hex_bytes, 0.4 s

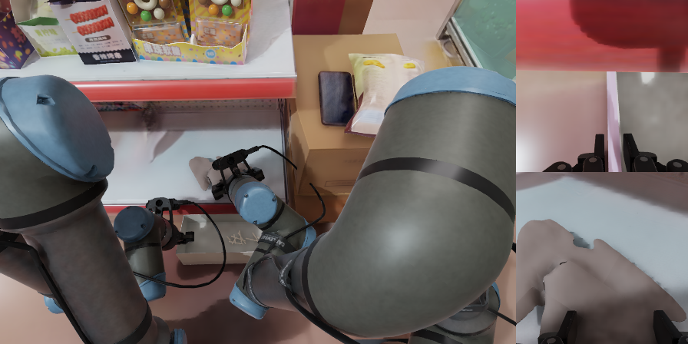R -79 748 422, -23 74 63, 91 -7 42, 67. L -246 880 279, 7 98 21, 100 -8 3, 19. Camera 945, -1 86 51, 100 1 0

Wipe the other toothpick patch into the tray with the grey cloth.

8588167D18008008003F08007F880086F7FC815F3A
